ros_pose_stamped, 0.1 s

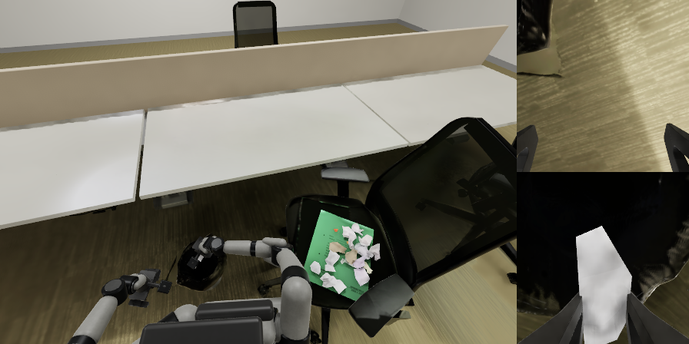R 392 212 323, 17 23 -96, 49 82 28, 28. L 174 379 460, 0 -1 -100, -98 17 0, 89. Camera -117 -48 1466, 68 -4 -73, -6 -100 0
right_pose: {position: {x: 0.3917, y: 0.2119, z: 0.3228}, orientation: {x: 0.265, y: 0.954, z: 0.133, w: 0.051}}
right_gripper: {position: 0.0282}
left_pose: {position: {x: 0.1742, y: 0.3791, z: 0.4601}, orientation: {x: 0.643, y: -0.766, z: 0.002, w: 0.004}}
left_gripper: {position: 0.0889}

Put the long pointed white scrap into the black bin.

right_pose: {position: {x: 0.3914, y: 0.2255, z: 0.3179}, orientation: {x: 0.268, y: 0.950, z: 0.151, w: 0.057}}
right_gripper: {position: 0.0000}
left_pose: {position: {x: 0.1741, y: 0.3789, z: 0.4601}, orientation: {x: 0.643, y: -0.766, z: 0.003, w: 0.004}}
